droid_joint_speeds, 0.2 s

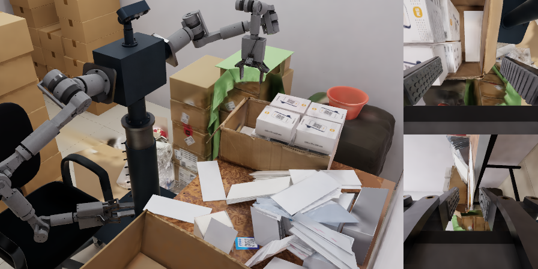R joints -116 45 44 -84 29 -67 92, 242 -379 15, 65 76 -6, -2 -6 -100, 32. L joints -17 49 -29 -98 -115 107 1, 396 284 344, 1 0 -100, -99 -11 -1, 81. Camera 1065 -1094 1091, -46 68 -56, 83 56 0

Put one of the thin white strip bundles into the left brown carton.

[0.09, 0.09, -0.02, 0.04, -0.03, 0.02, 0.08, 0.58, 0.00, 0.00, 0.00, 0.00, 0.00, 0.00, 0.00, 0.00]
